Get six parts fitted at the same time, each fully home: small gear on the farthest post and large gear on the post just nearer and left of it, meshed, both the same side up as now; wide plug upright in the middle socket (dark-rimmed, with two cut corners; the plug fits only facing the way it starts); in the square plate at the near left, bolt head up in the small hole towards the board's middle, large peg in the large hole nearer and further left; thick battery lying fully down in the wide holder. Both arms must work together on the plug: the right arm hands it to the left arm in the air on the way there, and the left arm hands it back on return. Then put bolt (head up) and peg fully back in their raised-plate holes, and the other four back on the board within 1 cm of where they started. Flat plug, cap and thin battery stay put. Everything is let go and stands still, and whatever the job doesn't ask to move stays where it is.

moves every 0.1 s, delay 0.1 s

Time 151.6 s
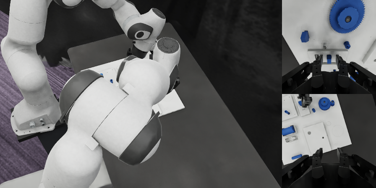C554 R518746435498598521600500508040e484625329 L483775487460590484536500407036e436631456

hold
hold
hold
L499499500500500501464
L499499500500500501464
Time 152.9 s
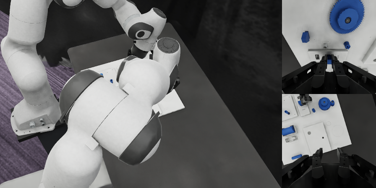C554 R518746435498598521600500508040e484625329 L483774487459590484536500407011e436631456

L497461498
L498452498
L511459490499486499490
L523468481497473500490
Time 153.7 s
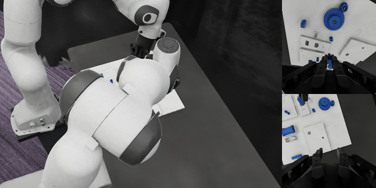C554 R518746435498598521600500508040e484625329 L493758479469588464570496429011e432627453

R497499509 L540497472494450506490
R495498518 L540496473494451506490
R491497532 L535496477496456506490
R489497543 L532497482497460505490
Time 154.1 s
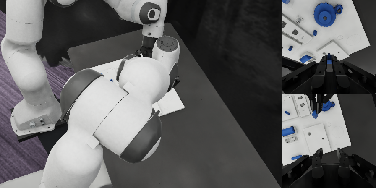C554 R518746438499598520600499509040e484626331 L506756469487583446596496472011e433629454

R489501545 L523499487499470504490
R491506544 L514501490500477503490
R495509534501502502500 L505503495501485502490
R498511526501502502500 L499503498502491501490
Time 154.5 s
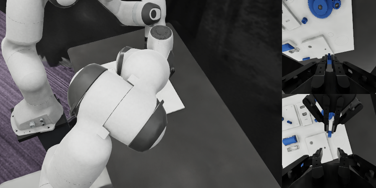C554 R514746450500598520600498509040e487629337 L514755464501580440600500501011e434629454

R500508516501502502500 L496502500503495500490
R501504510 L496502500503496500490
R501501506 L496501500503497500490
R501498504 L496501500503497500490
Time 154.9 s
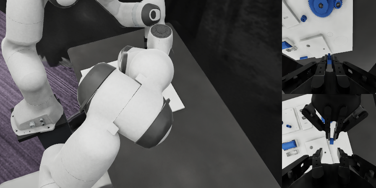C554 R514749454498598520600500510040e490633341 L515756464503580440600500505011e434629453

R500498504 L496500499502498500490
R500497503 L496498499
R500498503 L497497499
R499499502 L499498500
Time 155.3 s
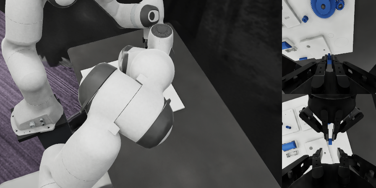C554 R514748455499598521600500508040e491633341 L514756464504581442600500507011e433628453

hold
hold
hold
hold
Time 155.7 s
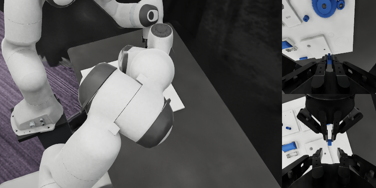C554 R514748455499598521600500508040e491633341 L513755464504581442600500507011e432627452

R500504501
R500508502
R500512503
R500514504
R501515505
R501514505
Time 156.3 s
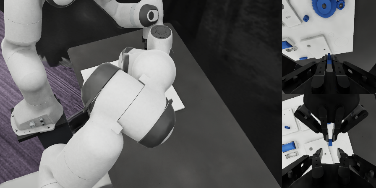C554 R514751455498598520600500508040e492635342 L513755464504581442600500507011e432627452

R501512506
R502510506
R502508506
R502507506503501500500
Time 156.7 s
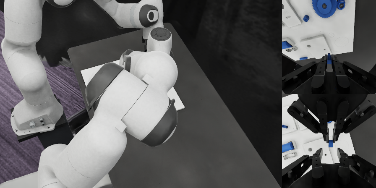C554 R513755455498598518600501508040e494637344 L513756464504581442600500507011e432627452

R502504506503501500500
R502502505503500500500
R503500505503500499500
R503500504503500499500
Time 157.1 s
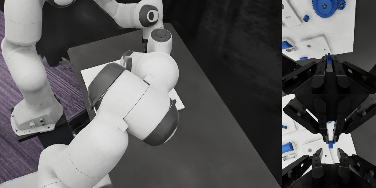C554 R513757456497598518600501508040e495638345 L513756464504581442600500507011e432628453

R502500504503500499500
R502500504
R501500502
hold
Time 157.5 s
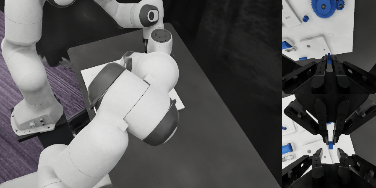C554 R514757457498598520600501507040e495638345 L514756464504581442600500507011e433628453

hold
hold
R499500498
R499500498
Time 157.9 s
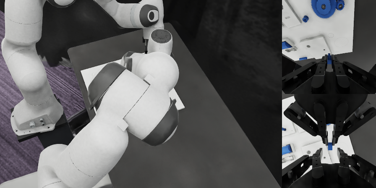C554 R514757457498598521600500507040e495638345 L514756464504581442600500507011e433628453

hold
hold
hold
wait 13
R500500499500500500460
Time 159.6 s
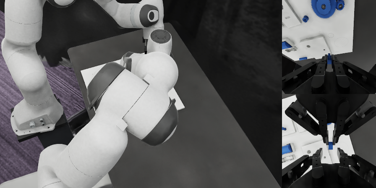C554 R514756457498598521600500508040e494637345 L514756464504581442600500507011e433628453

R500500500500500500460
R500500500500500500463
R500500500500500500472
R500500500500500500482
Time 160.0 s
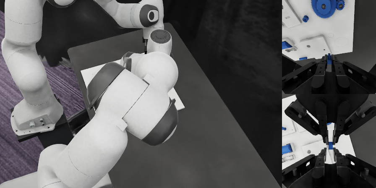C554 R514756457499598521600500507015e494637345 L514756464504581442600500507011e433628453

R499501500500500501490
R499501500500500501489
R499501500500500501489
L500499500501500500529
R499500500 L500499500501500500529
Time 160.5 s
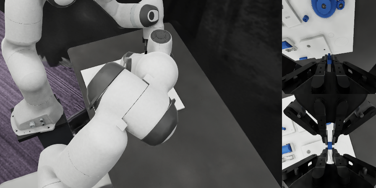C554 R514756457499598521600500507011e494637345 L514756464504581442600500507011e433628453

L500499500501500500528
L499500500501500500520
L499495508502502499512
L498490516503504499500
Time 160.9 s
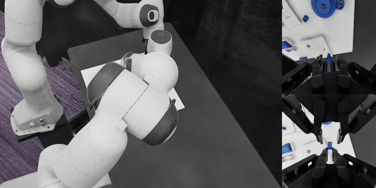C554 R514757456499598521600500508011e494637345 L514756464504581442600500507038e433628453

R499499502 L499490525507512497500
R499500502 L498491531511520495500
R499499502 L499496531515528493500
R499499502 L500501529517532493500
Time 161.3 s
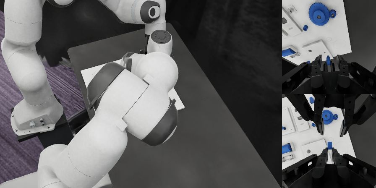C554 R514757456498598521600500507011e494637345 L514753470501585448600495494040e432628453

R501501499501505500490 L502506526519534492500
R503503495501510499490 L505510524520535491500
R506506490502520498490 L506512523520536490500
R509508484503528497490 L506513523520537490500
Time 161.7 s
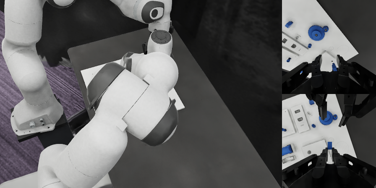C554 R514757457498598522600501503011e494637345 L515754478494593465591491459040e433628452

R512509477504536495490 L504514522520536490500
R513508473504541493490 L503514522520535491500
R512505471504544492490 L501513518518531492500
R512502471504546492490 L500510516516527493500
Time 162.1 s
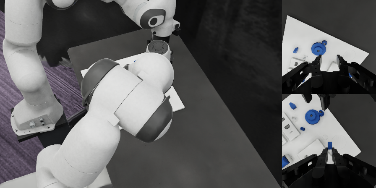C554 R517762451507597524595502468011e490635346 L518757485495599486569493428040e434628450

R512500472505547492490 L498507512512521494500
R512498473506547493490 L496505509509516496500
R512500475506544493490 L495503505506510497500
R511501477506540494490 L495501503505506498500
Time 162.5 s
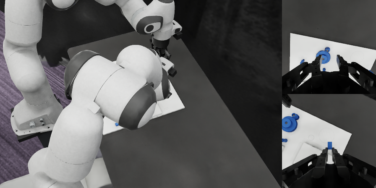C554 R521766443523595520570498428011e481631351 L519759489499600497553498415040e434628450

R509506482506533495490 L495500501504503499500
R507510486505526495490 L495499501503502499500
R505511491504517496490 L495499500503501499500
R503512496502510497490 L495499501
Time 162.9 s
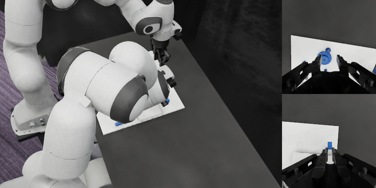C554 R523769437531594514543499410011e477631354 L519760489499600498550499414040e434627450

R502512500502505497490 L495499500
R502512503502502498490 L497499499
R503511505502501498490 L498499499
R504510506502501498490
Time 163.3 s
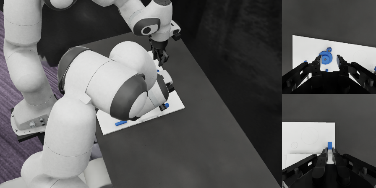C554 R522773434533594513538499408011e477632356 L518760489500600500549500413040e433627449

R505509507502501497490
R505508508502501497490
R505506509502500498490
R504508509
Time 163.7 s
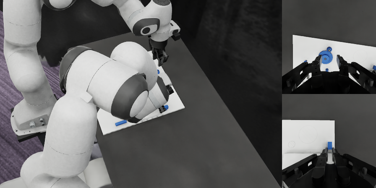C554 R522775434533594512538499407011e477633357 L518759489500600501549500413040e432626449

R504508509
R504508509
R504508509
R504508509
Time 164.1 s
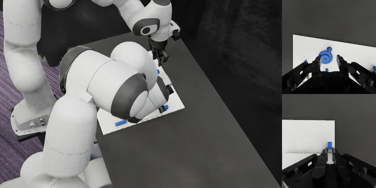C554 R522775434533593513538499408011e477633357 L518759489500600501550501413040e432626449

R504508509
R504508509
R504508509
R504508509
R504508509
R504508509
R504508509
R504508509
R504508509
R504508509
R504508509
R504508509
R504508509
R504508509
R504508509
R504508509
R504508509
R504508509
R504508509
R504508509
R504508509
R502500505
R500492500500500500490
R502494504501500499490
R504496509502501499490
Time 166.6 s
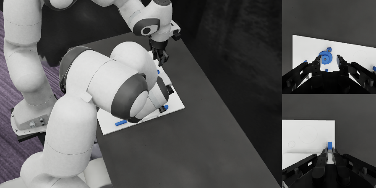C554 R522775434533594512538499408011e477633357 L518760489500600501550501413040e433627449

R504496509502501498490
R504496509502501498490
R503496508
R503497508
R503497508
R503497507
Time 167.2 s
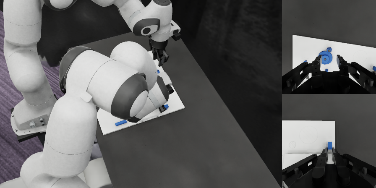C554 R522775434533593513538499407011e477633357 L518760489500600501550501413040e433627449

R503498504
R503500502
R502501500
R501502499
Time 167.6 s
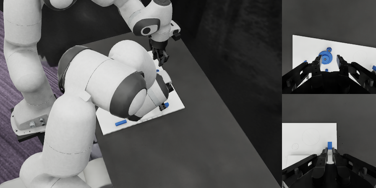C554 R522774436535593514537500407011e476633358 L518760489500600501550501413040e433627449

R500501500
R500501500
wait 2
R500502500
R500503500
R500505500
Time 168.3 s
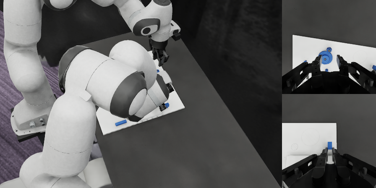C554 R522774436535593514537500407011e477633358 L518760489500600501550501413040e433627449

R500505500
R500506500
R500506501
R500505501
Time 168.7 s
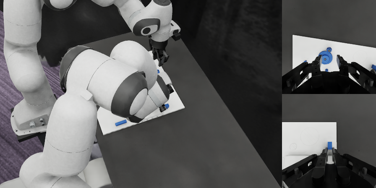C554 R522776436535593514537500407011e477634359 L518760489500600501550501413040e433627449

R500505501
R500503501
R500503500
R500503500
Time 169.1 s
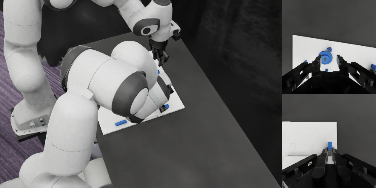C554 R522777436535593514537500407011e477635360 L518760489500600501550501413040e433627449

R500502500
R500502500
R500502500
R500502500
R500502500
R500502500
R500502500
R500500500500500500521 L500499500499500500495
R500498500500500500521 L500499500499500500495
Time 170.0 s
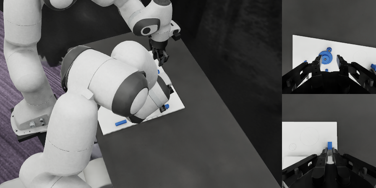C554 R523777436535593514537500407011e477635360 L518760489500600501550501413040e433627449

R500498500500500500521
R500496500500500500512
R500491501
R501487501
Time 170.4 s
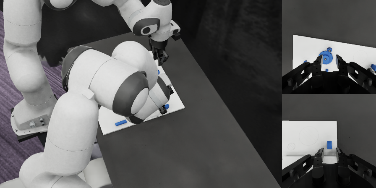C554 R522778436535593514537500407032e478635360 L518760489500600501550500413035e433627449

R500482501
R500477500
R499471499
R498466498
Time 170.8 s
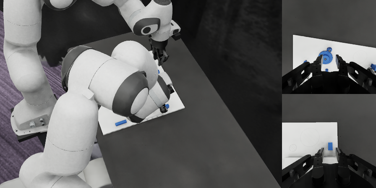C554 R523777437535593514537500407032e477635360 L518759489500600500550500413035e433627449

R498456495
R498447490
R500446467496500503500
R502447446494499506500
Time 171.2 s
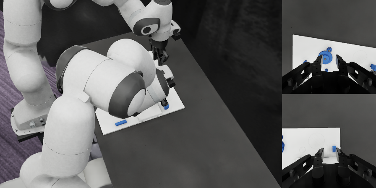C554 R524768440534593516537503407032e475631355 L518759489500600500550500414035e433627449

R504453424493499509500 L500510500
R505458411492499511500 L500520500
R502462404491498511500 L500531501
R498464404491498512500 L502539501
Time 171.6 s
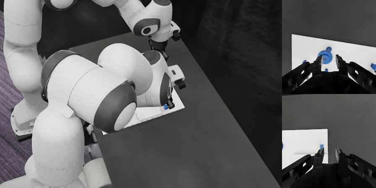C554 R528756425524596513535504406032e470623343 L518761489499600499550500413035e434627449

R495464406491497512500 L503537502
R493465409492497513500 L504532503
R492467415493497512500 L505524503
R493469421494497512500 L506518504502500498500
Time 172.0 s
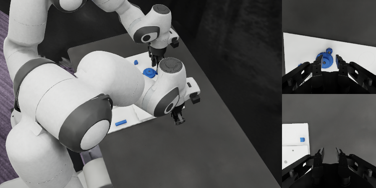C554 R532748401511599506534501406032e459617331 L517771488498600499550500413035e438631452

R491475435495497510500 L506514504502500497500
R489481448496497509500 L506512504502500497500
R485488467498497506500 L506509503502500498500
R483493480499497505500 L505507503
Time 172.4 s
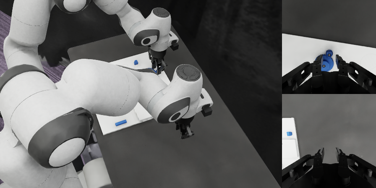C554 R535741384503600501534500406032e452615324 L517774488498600499550500413035e440633453

R482496487499497504500 L505505503
R483497489499498503500 L505504503
R484497490500498503500 L505504503
R484496490500498503500 L505504503
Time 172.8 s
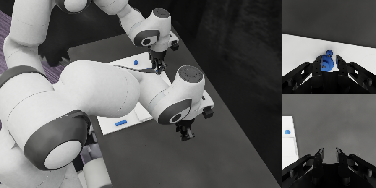C554 R534740382502600500535499406032e452615324 L517775489498600499550500413035e441633453

R486496492 L504504502
R491496494 L502503502
R495497497 L501502501
R498499499
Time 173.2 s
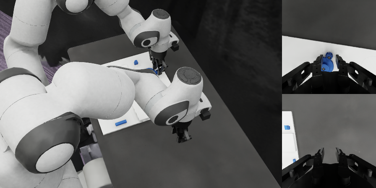C554 R531740380499600500536500407032e448615322 L518776489500600500550500413035e442634453

hold
R501502501
R502502501
R502502501
